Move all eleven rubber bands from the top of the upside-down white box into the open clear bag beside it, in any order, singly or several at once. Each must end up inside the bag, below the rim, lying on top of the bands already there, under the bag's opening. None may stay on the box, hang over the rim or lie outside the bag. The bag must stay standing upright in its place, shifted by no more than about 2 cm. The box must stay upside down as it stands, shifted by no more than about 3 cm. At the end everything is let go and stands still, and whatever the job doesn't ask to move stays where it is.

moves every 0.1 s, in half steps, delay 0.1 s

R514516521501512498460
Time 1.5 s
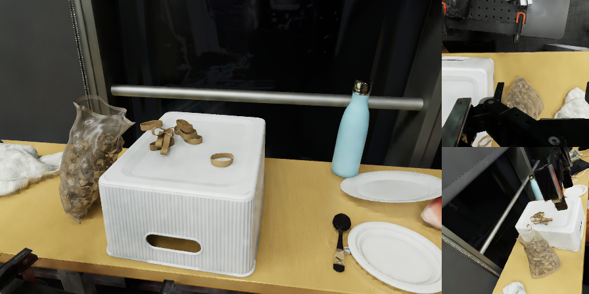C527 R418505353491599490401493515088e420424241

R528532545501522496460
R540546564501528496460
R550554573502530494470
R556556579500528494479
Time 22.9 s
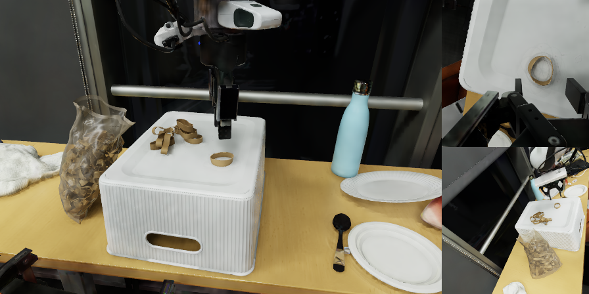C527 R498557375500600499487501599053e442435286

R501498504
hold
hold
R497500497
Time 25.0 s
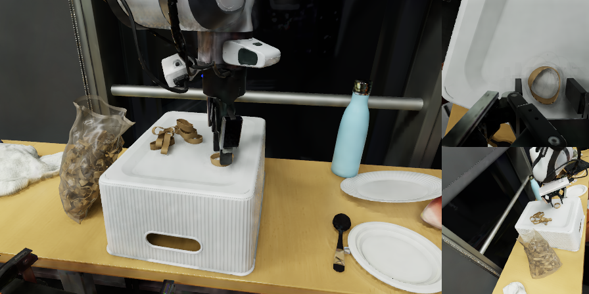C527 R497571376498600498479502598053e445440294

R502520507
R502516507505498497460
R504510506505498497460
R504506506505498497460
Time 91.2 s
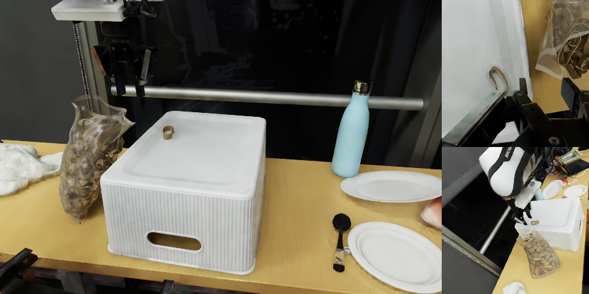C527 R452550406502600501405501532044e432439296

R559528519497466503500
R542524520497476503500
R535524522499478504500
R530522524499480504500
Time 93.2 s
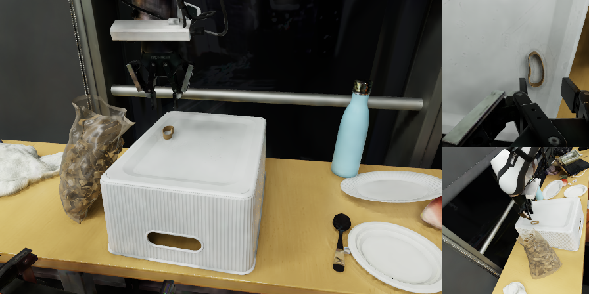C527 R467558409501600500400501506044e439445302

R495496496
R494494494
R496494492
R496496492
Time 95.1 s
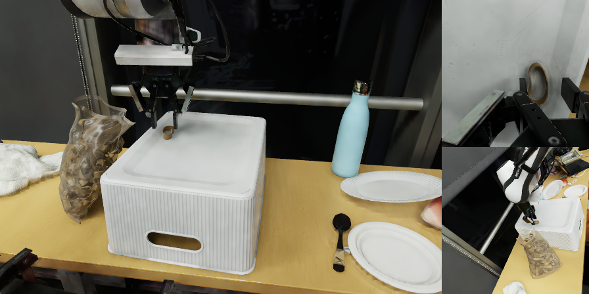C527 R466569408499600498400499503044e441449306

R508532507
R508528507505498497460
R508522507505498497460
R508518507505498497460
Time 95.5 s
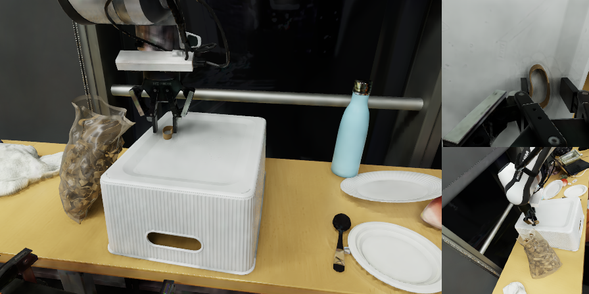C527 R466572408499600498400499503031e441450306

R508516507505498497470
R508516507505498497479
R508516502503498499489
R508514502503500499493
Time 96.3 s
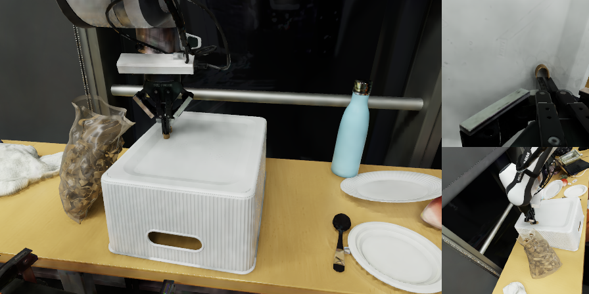C527 R466572409500600500400500502005e441450306

R504510499
R504510499
R504510499
R504510499
R504510499
R504510499
R504510499
R504510499
R504510499
R504510499
R504510499
R504510499
R504510499
R504510499
R504510499
R504510499
R503496499
R503482499
R503452499
R503424497
R499400497498514499496
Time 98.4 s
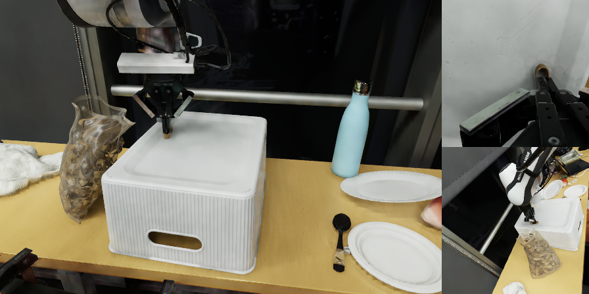C527 R467570409500600501400500502005e441449305

R494384494497528501496
R474386489496542501496
R454394487495550503496
R429418485495552503496
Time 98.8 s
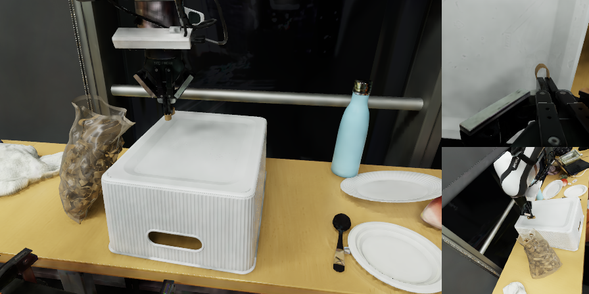C527 R467558410501600502401501516005e439445302

R410438486495554503496
R399458482494554504496
R397472475494556504496
R398478471494556504496
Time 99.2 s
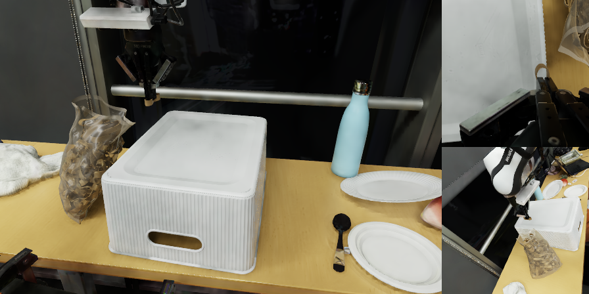C527 R455553411502600502408501540005e434442300

R400478470495556503496
R402478470497556503496
R402478472497556503496
R414492472497542503496
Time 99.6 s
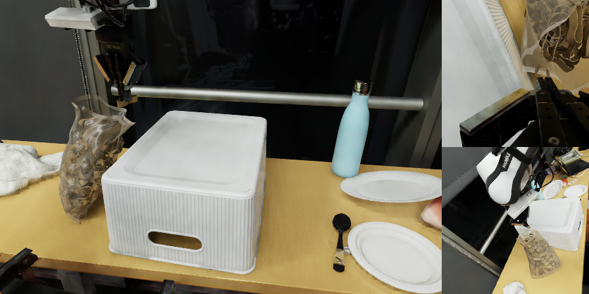C527 R442553409502600501421501561005e430441299

R427504472499526504496
R443512475499516504496
R461504479499512502496
R473504479499510502496
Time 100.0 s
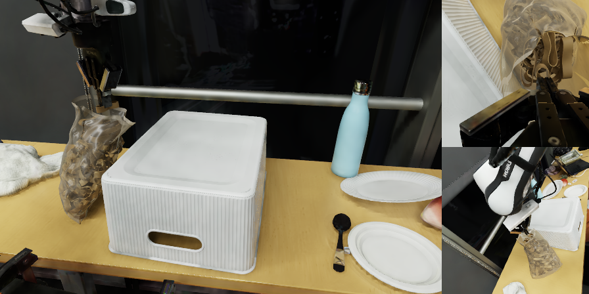C527 R434557407501600500426501567005e427441299

R481504481499508502496
R485504481499508502496
R485504481499508502496
R485502482499508502496
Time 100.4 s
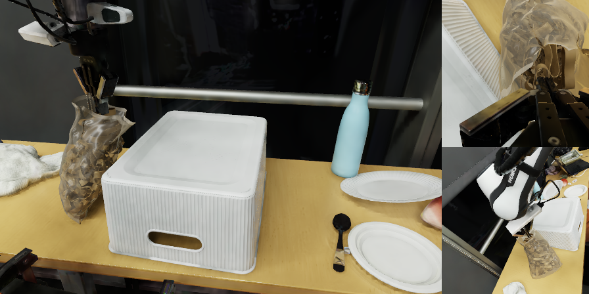C527 R433560405501600500427501568005e427441299

R486496485499506502496
R485496487499506502496
R485496487499506502496
R485498487499506502496
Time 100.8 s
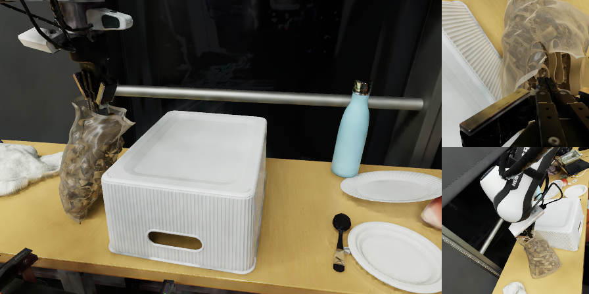C527 R433562404501600500427501568005e427441299

R485494489499506502526
R486490491499506502526
R485486493499506502524
R487486494499506502514
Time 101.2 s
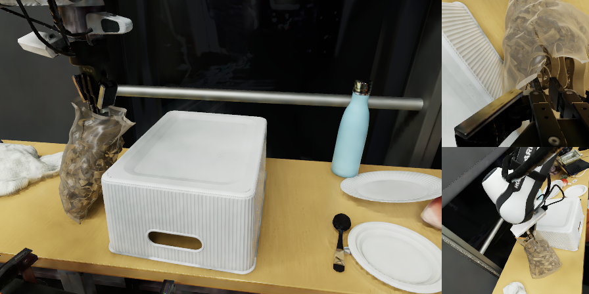C527 R433563404501600500427501568025e427440298

R487486494499506502505
R490486492
R494490492
R499492491
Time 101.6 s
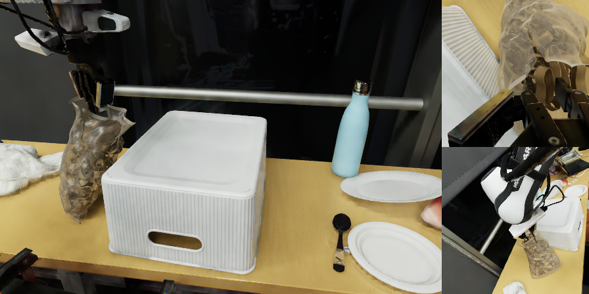C527 R431562404500600501428500570030e426440298

R501496492
R502500492
R501500496
hold
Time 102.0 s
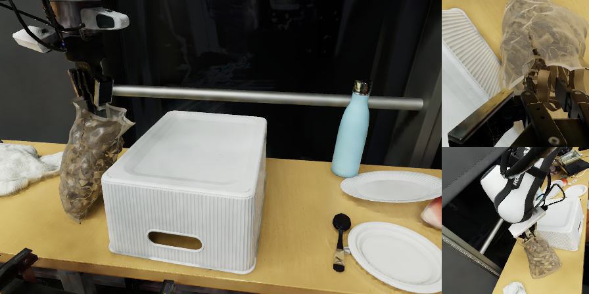C527 R431561403500600500429500570030e426439297

hold
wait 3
R499482508
R498462514
R497430522
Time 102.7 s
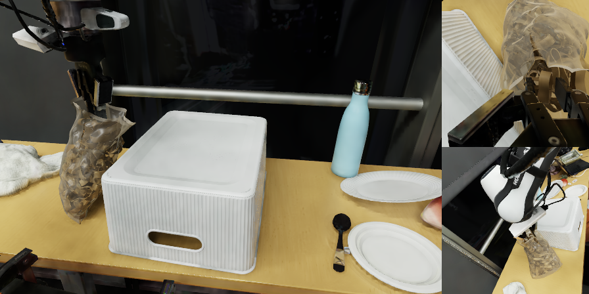C527 R431560403500600500429500570030e426439296

R497404528
R496396530500500500540
R497400528500500500540
R496410526500500500540
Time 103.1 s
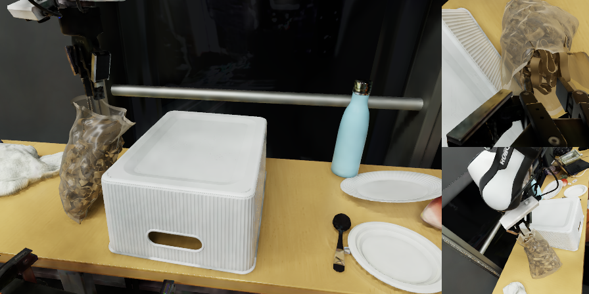C527 R431546405501600500429501570042e426437293

R496418524500500500540
R498446520500500500537
R499472516500500500528
R499494515499500502519
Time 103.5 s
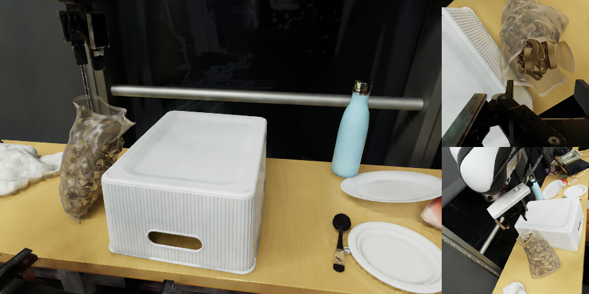C527 R431535407501600500428500570079e425436291

R500504513499500502510
R500506513
R501506511
R501506509
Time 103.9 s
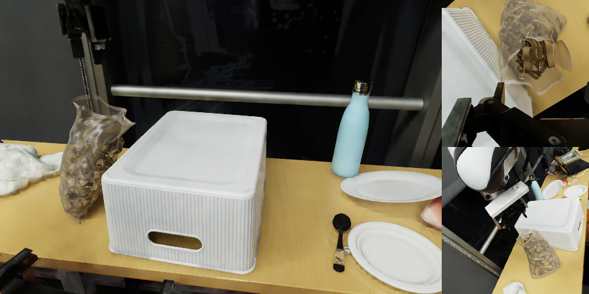C527 R430535408500600500429500570088e425436292

R502504507
R501500504
hold
hold
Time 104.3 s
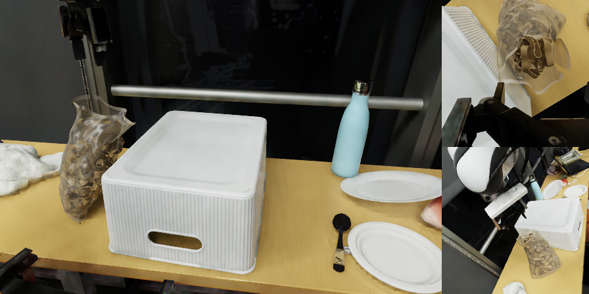C527 R430536409500600500429500570088e425436293

hold
hold
hold
hold
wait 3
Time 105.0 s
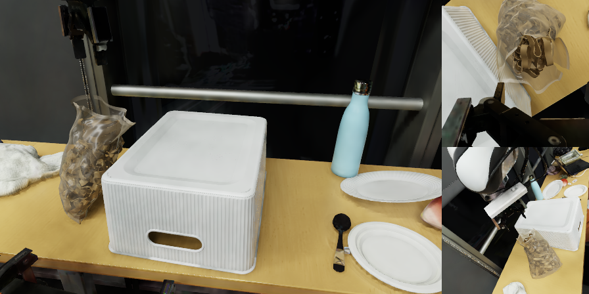C527 R430535409500600500429500570088e426437293

hold
hold
hold
hold
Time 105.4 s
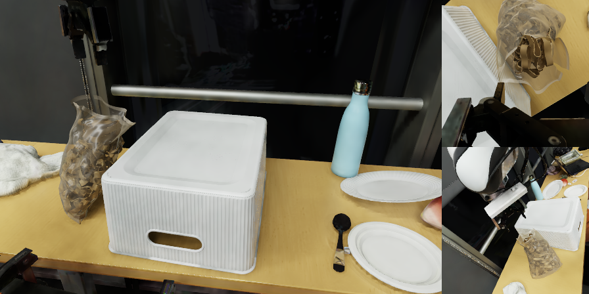C527 R430535409500600500428500570088e426437293

hold
hold
hold
hold
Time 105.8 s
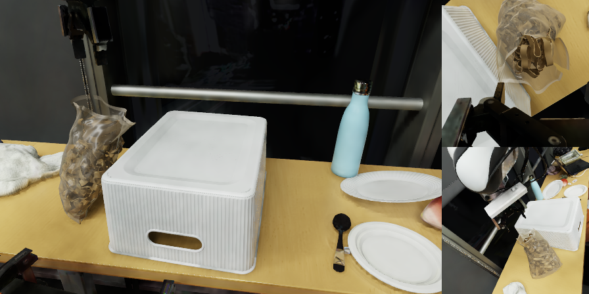C527 R430535409500600500428500570088e426437293

done
